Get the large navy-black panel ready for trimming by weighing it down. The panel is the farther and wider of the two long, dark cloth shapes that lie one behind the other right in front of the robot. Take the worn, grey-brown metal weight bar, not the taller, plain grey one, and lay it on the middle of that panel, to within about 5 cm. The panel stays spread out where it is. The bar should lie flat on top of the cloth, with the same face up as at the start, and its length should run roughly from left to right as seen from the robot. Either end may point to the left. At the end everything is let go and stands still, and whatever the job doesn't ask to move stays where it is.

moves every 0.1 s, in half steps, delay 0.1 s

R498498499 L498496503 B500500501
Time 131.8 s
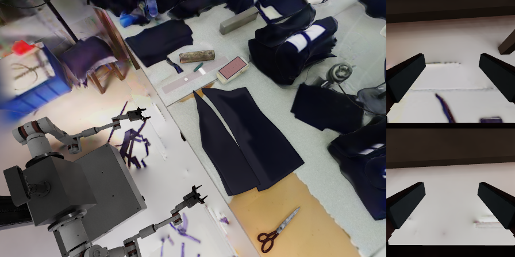C571 R528901264565564541551503414078e404864182 L410912427563566541551504414078e281866353 E500517

R499488506 L500492504
R497478505499498502500 L491482511498500503500
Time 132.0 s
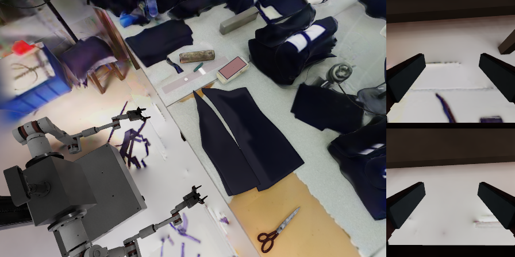C571 R528901263565564541551503414078e404864181 L410912427563566541551504414078e280866354 E500517

R494472506498498503500 L485476517497502505500
R493462503497500505500 L482464526497502505500
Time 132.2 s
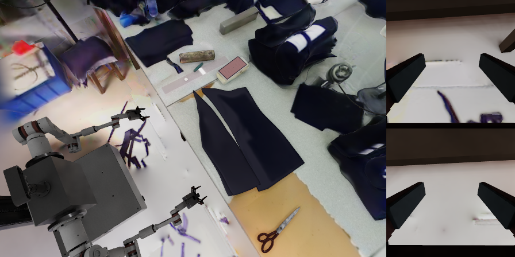C571 R526899263563567540551503414078e404864181 L407910428562568539550504414078e279865357 E500517

R490456501497500505500 L476456532495502509500
R487446499494498506500 L469444539495502509500
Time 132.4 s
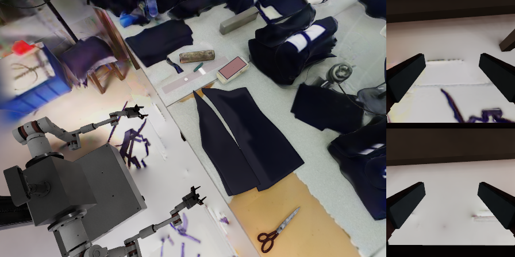C571 R525896262561569538550503414078e406863182 L404906431559572537550503413078e278864363 E500517

R483442497493498507500 L462438547494502510500
R483430497495498509500 L455430554493502515500
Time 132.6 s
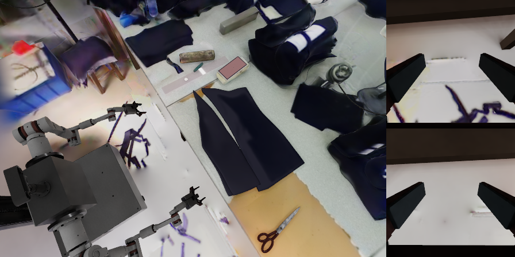C571 R522890260558573536551503414078e408863183 L399900436556575534549503413078e277861372 E500517

R480424495494498510500 L451420561493502515500
R480420495491498511500 L447414564492502514500
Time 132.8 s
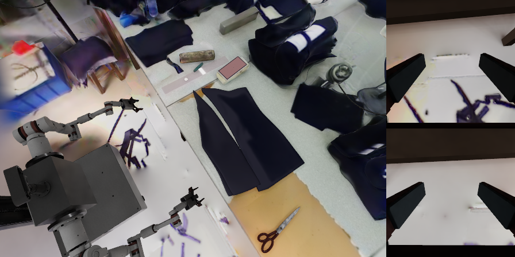C571 R519883258554577534551503414078e413861185 L393892442552580531547503412078e277857382 E500517

R478418494490498513500 L444412569492502514500
R480412495494498510500 L443410573492502516500
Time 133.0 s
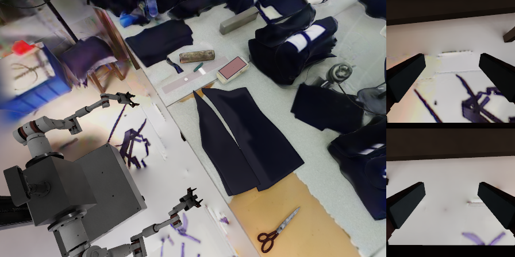C571 R516876257549582531551502414078e419859188 L387883448547584527546502411078e277852392 E500517

R478414494494498510500 L445410570492502516500
R479420492491500511500 L448410569492502514500
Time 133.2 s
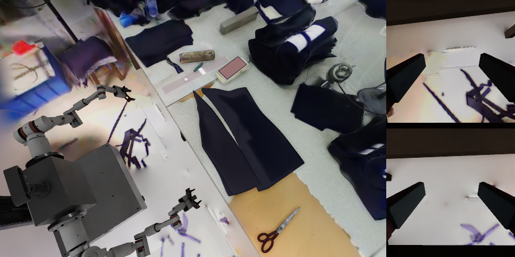C571 R512866254543586527551502414078e427855192 L378872456540589522544502410078e278843404 E500517

R483420494491498511500 L449414565492502514500
R485428498495498509500 L452424562494502513500
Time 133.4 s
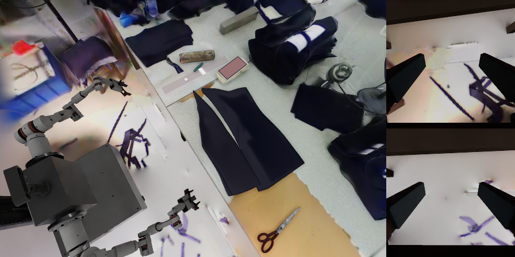C571 R510860253539589525551501414078e432852195 L374865461536591519543501410078e279837410 E500517

R488434497496498507500 L460430553494502510500
R487444499496498507500 L466442545495500509500e520452540
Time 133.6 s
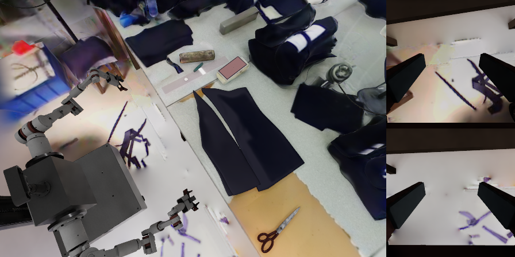C571 R508854251536591523551502414078e437848198 L369858466532593516542501409078e280831416 E500517

R489450498494498506500 L471450539498500508500e518458532
R493460500 L478462529496500507500
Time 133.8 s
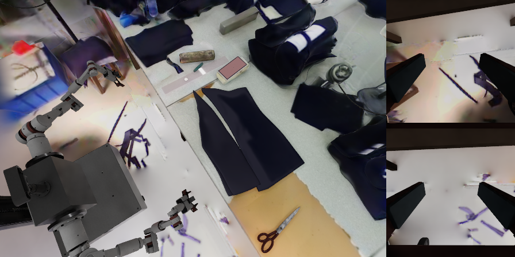C571 R506849251533592521551501414078e441845199 L365853471529595514542501409078e281826420 E500517

R495468504499498502500 L484470526497500505500
R497478505 L492480516
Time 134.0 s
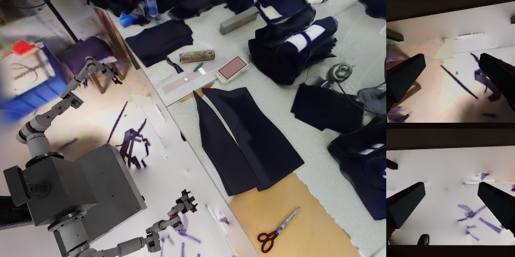C571 R505847250531593520551501414078e443843201 L363849473527595513541501409078e282823423 E500517

R501484506 L496488510
R501490506 L500496504
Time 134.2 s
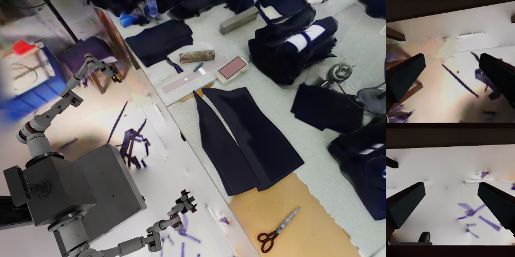C571 R505845250531593520551501414078e444842201 L362848474527596513541501409078e282821424 E500517

R501494506
R503496507
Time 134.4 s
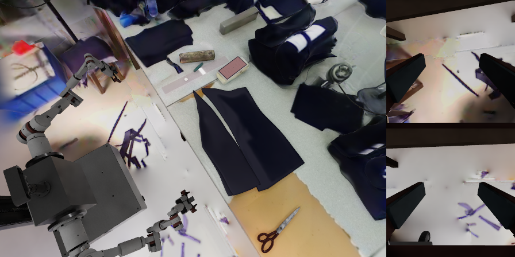C571 R505845250531593520551501414078e444842201 L362848474527596513541501409078e282821424 E500517

R503496507
R500494507
R500494507
R502498504
hold
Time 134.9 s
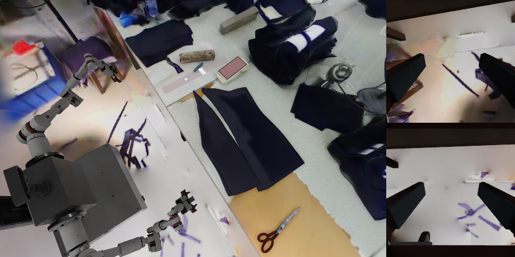C571 R505845250532593520552501414078e444842201 L362848474527596513541501409078e282821424 E500517

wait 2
R500486500e503484502 L500486500e503482502
R500472500e503470502 L500472500e503468502
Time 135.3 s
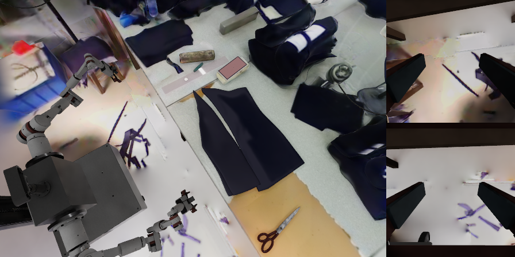C571 R506844250532593520552501414078e444841201 L362847474527596513541501409078e282820424 E500517

R500464500e502460504 L500464500e503460502
R500464500e502460504 L500464500e503460502
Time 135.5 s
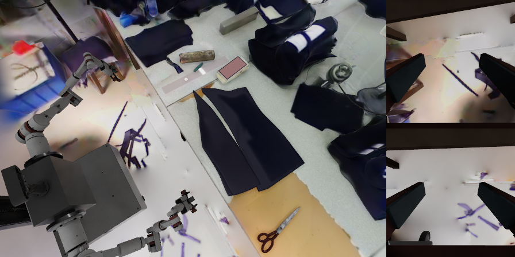C571 R506840250532593520552501414078e444838201 L362844474527595513541501409078e282817424 E500517

R499464502e503460502 L500464500e503460502
R500464500e502460501 L500464500e503460502
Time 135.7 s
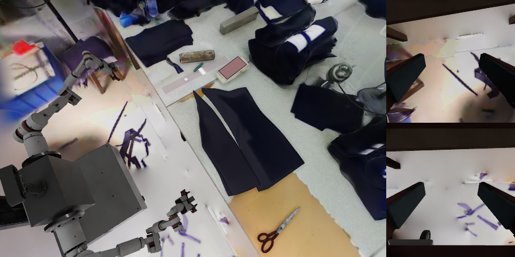C571 R506837250532593520552501415078e444834201 L362840474527595513541501409078e282813424 E500517

R500464500e502460501 L500464500e503460502
R500464500e503460502 L500464500e503462502
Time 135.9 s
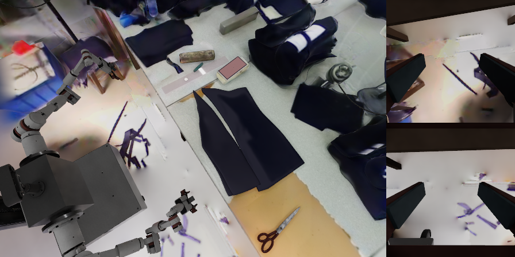C571 R506832250532593520552501415078e444830201 L362836474527595513541501409078e282809424 E500517

R500464500e503462502 L500464500e503462502
R500466500e502462501 L500464500e503460502
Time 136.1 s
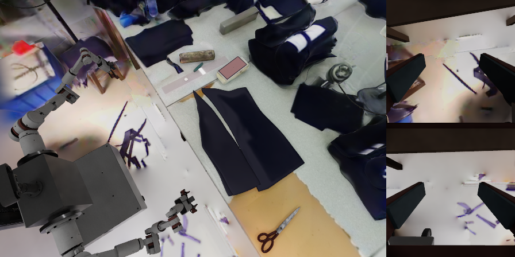C571 R506830250532593520552501415078e444827202 L362833474527595513541501409078e282806424 E500517

R500466500e501460503 L500464500e504460500
R500464500e501460503 L500464500e504460500
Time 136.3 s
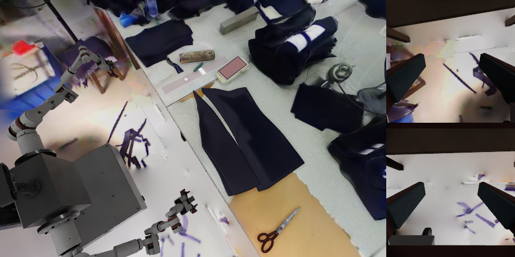C571 R506826250532593520552501415078e444823202 L362829474527595513541501409078e282803424 E500517

R500464500e503460502 L500464500e503460502
R502464501e503460502 L500464500e503460502
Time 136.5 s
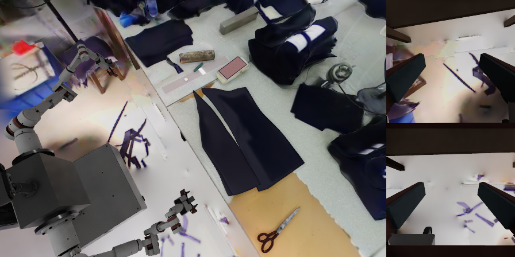C571 R506822250532593520552501415078e444820202 L362826474527595513541501409078e282799424 E500517

R500464500e503460502 L500464500e503462502
R500464500e503460502 L500464500e503460502
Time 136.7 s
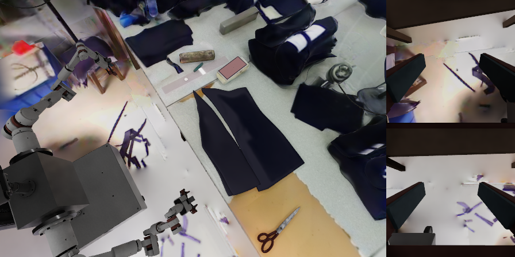C571 R506818250532593520552501415078e444816202 L362822474527595513541501409078e282795424 E500517

R500464500e502460501 L500464500e503460502
R500464500e501460503 L500464500e503460502
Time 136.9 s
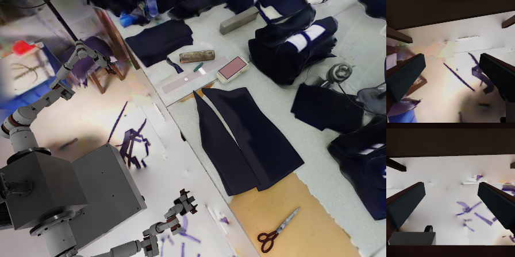C571 R506815250532593520552501415078e444813202 L362819474527595513541501409078e282792424 E500517

R500464500e502462504 L500464500e503462502
R500464500e503462502 L500464500e503462502
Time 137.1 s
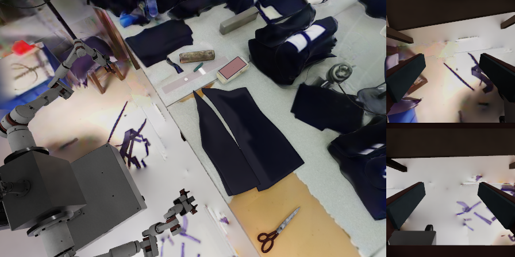C571 R505812250532593520552501415078e445810202 L362816474527595513542500409078e282789424 E500517

R502466501e497460498 L501466503e504460498
R500464500e496456500 L500464500e504458498
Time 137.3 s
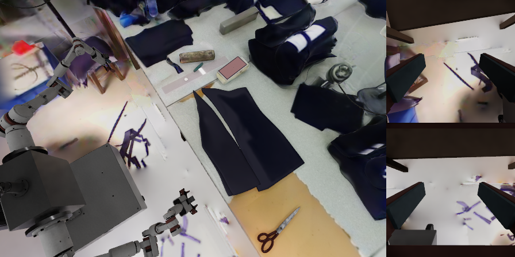C571 R506808251532592520552501415078e445806202 L362812474527595513541501409078e282785424 E500517

R500464500e500458500 L500464500e504460500
R500464500e502460501 L500462500e503460502
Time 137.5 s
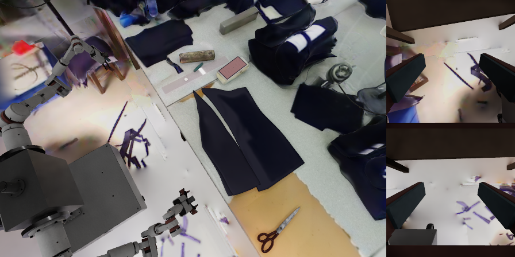C571 R506804250532592520552501415078e445802202 L362808474527595513541501409078e282782424 E500517

R500464500e502462501 L500464500e503460502
R500464500e502462501 L500464500e503462502
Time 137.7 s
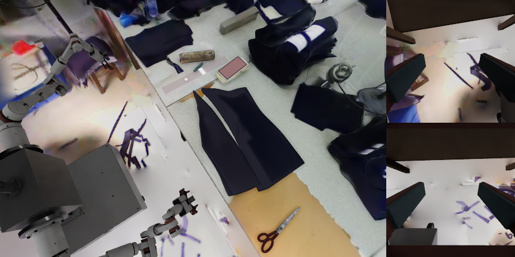C571 R506801250532592520552501415078e445799202 L362805474527595513541501409078e282778424 E500517

R500466500e501462503 L500464500e503462502
R500466500e496460500 L499464502e504460498
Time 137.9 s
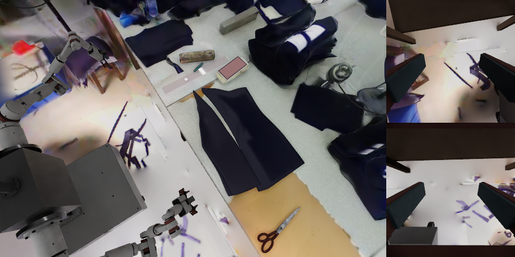C571 R506797250532593520552501415078e445795202 L362801474527595513542501409078e282774424 E500517

R500464500e497456498 L500464500e504456498
R500464500e500458500 L501464498e503458499
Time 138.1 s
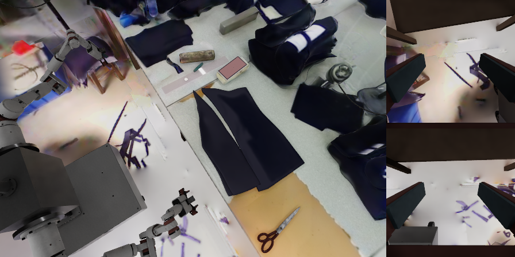C571 R506794251532592520552501415078e445792202 L362798474527595513542501409078e282771424 E500517

R500464500e502460501 L500464500e503460502
R500464500e503462502 L500464500e503462502
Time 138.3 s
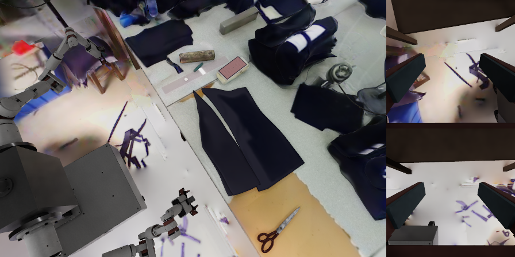C571 R506790251532592520552501415078e445788202 L362794474527595513542501409078e282768424 E500517

R500464500e503462502 L500464500e503462502
R500466500e496460500 L499466502e504460498
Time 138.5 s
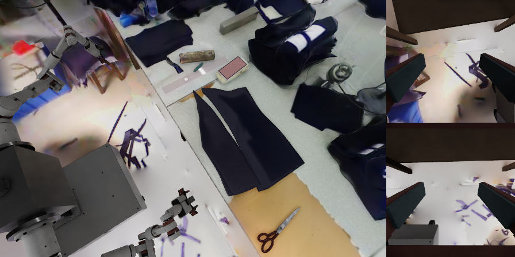C571 R506787250532593520552501415078e445785202 L362791474527596513542500409078e282764424 E500517

R500464500e496456500 L500464500e504456498
R500464500e500458500 L500464500e504458500
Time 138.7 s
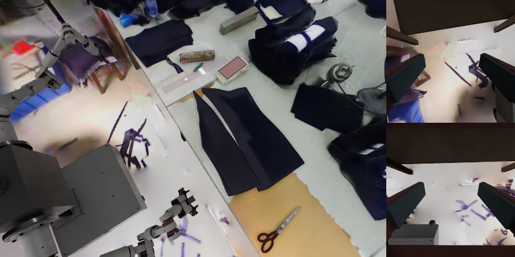C571 R506783251532592520552501415078e445781202 L362787474527595513542501409078e282761424 E500517

R500464500e502462501 L500464500e503460502
R500466500e502462501 L500464500e503460502
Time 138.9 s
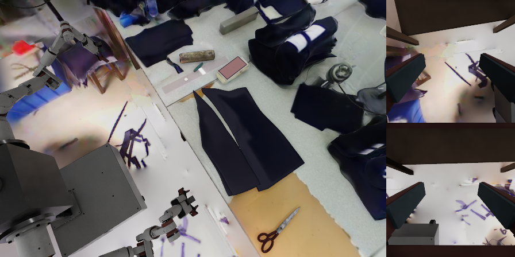C571 R505780250532593520552501415078e445778202 L362784474527595513542500409078e282757424 E500517

R500466500e496460500 L499464502e504460498
R498464499e497456501 L500462500e504458498
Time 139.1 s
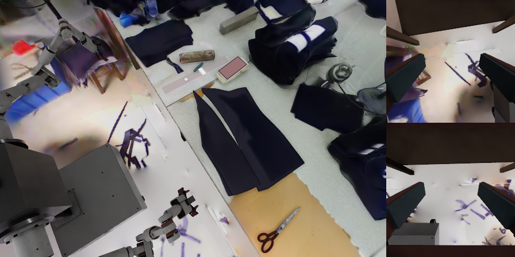C571 R506777251532593520552501415078e445775202 L362780474527595513542501409078e282754424 E500517

R500464500e500460500 L501464498e504460500
R502464501e502460501 L500464500e502460501
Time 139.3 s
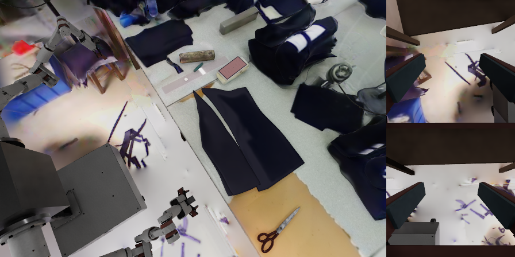C571 R505774250532593520552501415078e445771202 L362777474527596513542500409078e282750424 E500517

R502466501e496458500 L501466503e504460498
R498464499e496456500 L500464500e504456498
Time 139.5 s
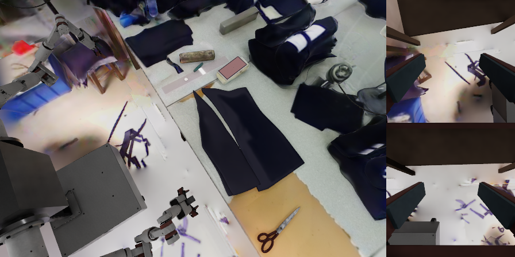C571 R506769251532592520552501415078e445768202 L362773475527595513541501409078e282747424 E500517

R498464499e500458500 L501462498e503458499
R500464500e502460501 L500464500e504460500
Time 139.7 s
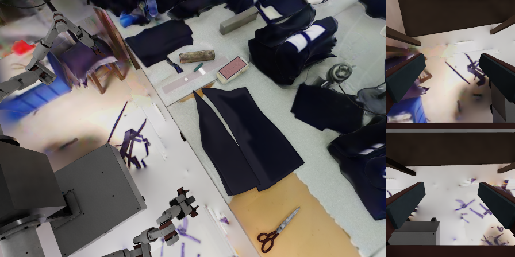C571 R506766250532593520552501415078e445764202 L362770474527595513541501409078e282743424 E500517

R500464500e502460501 L500464500e503462502
R500464500e501460503 L500464500e503460502
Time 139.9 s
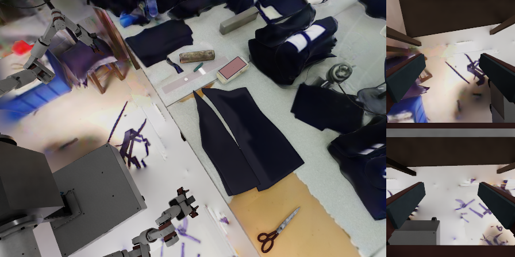C571 R506762250532593520552501415078e445760202 L362766474527595513541501409078e282740424 E500517

R500466500e501462503 L500464500e502462501
R500466500e502462501 L500464500e503462502
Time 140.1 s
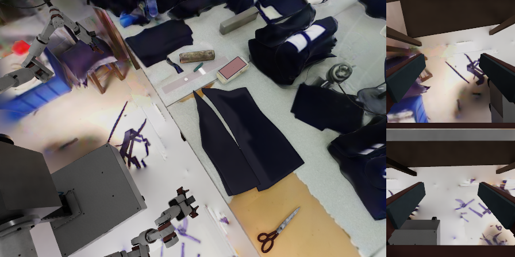C571 R506759250532593520552501415078e444757202 L362763474527595513541501409078e282736424 E500517

R500464500e502460501 L500464500e503462502
R500464500e503460502 L500464500e502460501
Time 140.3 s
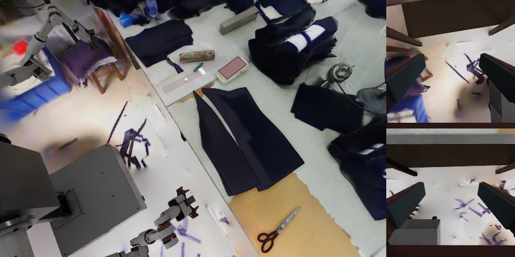C571 R506756250532593520552501415078e444753202 L362759474527595513541501409078e282733424 E500517

R500464500e503460502 L500464500e503460502
R500464500e502460501 L500464500e503462502
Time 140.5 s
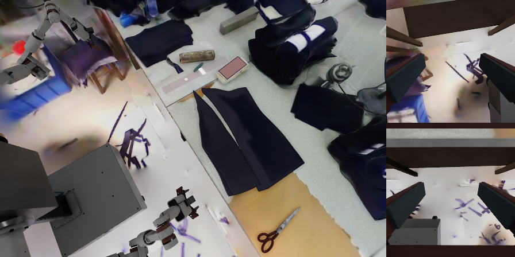C571 R506752250532593520552501415078e444750202 L362756474527595513541501409078e282729424 E500517

R500464500e501460503 L500464500e503462502
R500464500e501460503 L500464500e503462502
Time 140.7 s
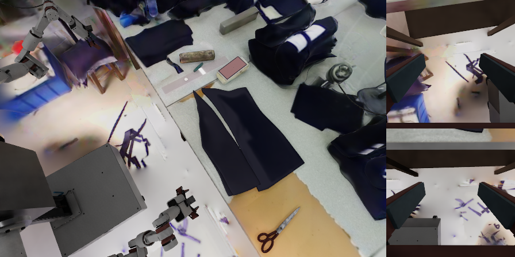C571 R506749250532593520552501415078e444746202 L362752474527595513541501409078e282726424 E500517

R500464500e502460501 L500464500e503462502
R500476500e502472501 L500476500e503472502
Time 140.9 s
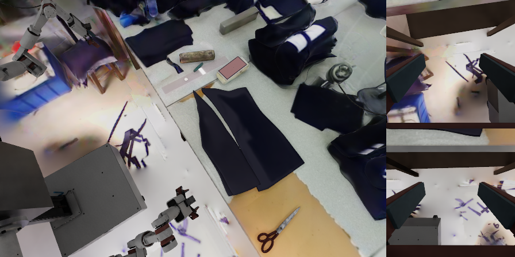C571 R506744250532593520552501415078e445742202 L362748474527595513541501409078e282722424 E500517

R500490500e503488502 L500490500e503486502
Re502494501 Le503494502
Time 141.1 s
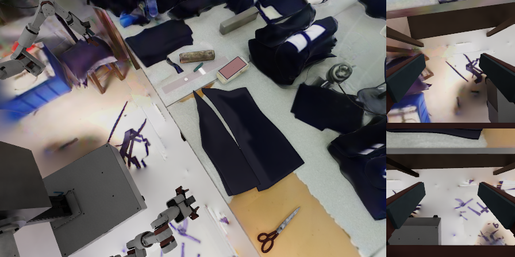C571 R506744251532592520552501415078e445742202 L362748474527595513541501409078e282721424 E500517

Re502496501 Le504496500
Re501496503 Le504496500
Re501494503 Le502494501
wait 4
B505499498
B510497496
B514496494
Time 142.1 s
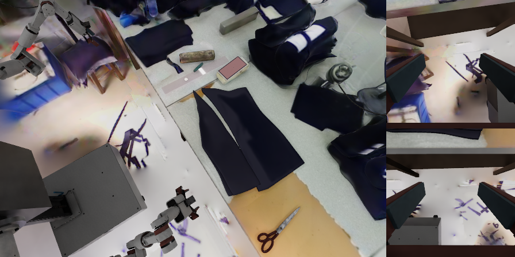C571 R506744251532592520552501415078e445742202 L363748475527595513541501409078e283721424 E500517

B517494493
B518494492
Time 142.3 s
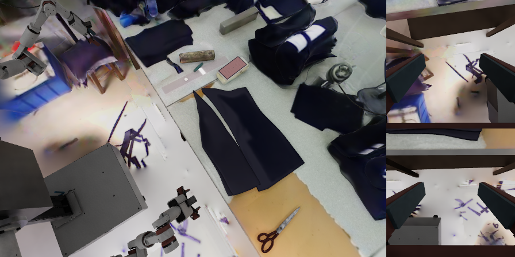C571 R508744250532592520551501414078e447742202 L366748475527595513541501409078e286721425 E500517

B519494492
B519494491
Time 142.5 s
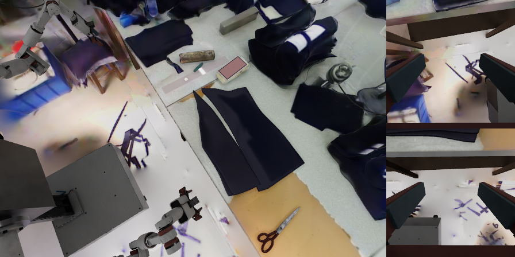C571 R510744249532592520551501414078e449742201 L370748475527595513540501408078e290721426 E500517

B519494491
B519493491
